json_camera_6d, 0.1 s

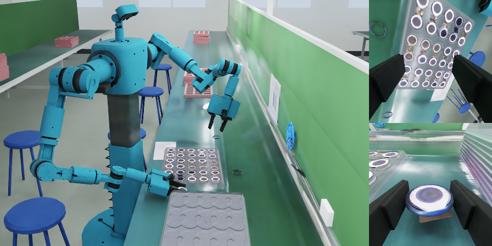R -8 295 1715, 94 30 15, 3 35 -94, 49. L 155 22 1894, -32 92 23, -90 -22 -38, 58. Camera 900, 0 -94 -34
{"right": {"position": [-0.008, 0.295, 1.715], "rotation": [0.337, -0.887, -0.317, 0.035, 0.348, -0.937], "gripper": 0.049}, "left": {"position": [0.155, 0.022, 1.894], "rotation": [0.302, 0.329, -0.895, -0.898, -0.217, -0.383], "gripper": 0.058}}

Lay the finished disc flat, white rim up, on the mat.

{"right": {"position": [-0.013, 0.301, 1.712], "rotation": [0.341, -0.886, -0.315, 0.036, 0.347, -0.937], "gripper": 0.043}, "left": {"position": [0.154, 0.025, 1.896], "rotation": [0.302, 0.332, -0.893, -0.895, -0.224, -0.386], "gripper": 0.057}}
